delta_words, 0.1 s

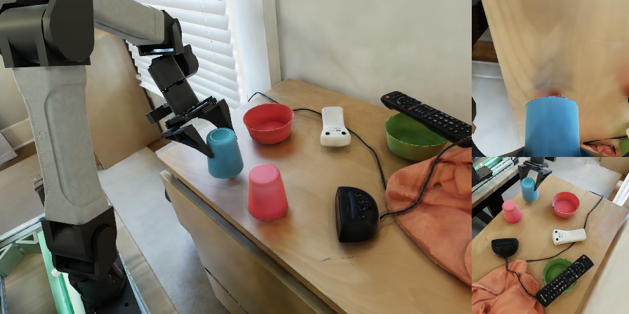R -90 373 508, 35 88 -32, 68 0 74, 63. Camera 460, -10 63 77, 99 16 0

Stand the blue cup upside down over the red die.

R right 4 down 18 near 5 tipnear 2 tipright 2 close 4
